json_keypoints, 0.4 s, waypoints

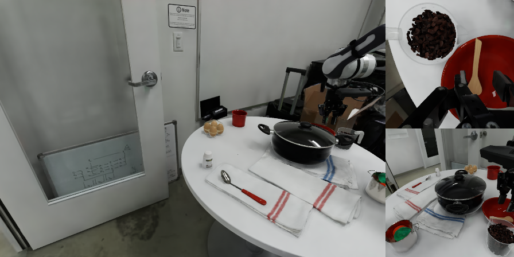R 611 -334 109, -15 9 -99, 55 84 -1, 35. Camera 329 714 500, 72 -53 -46, -59 -81 1
{"arm": {"points": [628.8, -345.1, 226.9, 596.0, -357.5, 108.8, 626.4, -311.3, 108.5]}}

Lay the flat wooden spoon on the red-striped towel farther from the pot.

{"arm": {"points": [634.4, -347.2, 196.3, 602.0, -359.1, 78.1, 631.6, -312.7, 78.1]}}
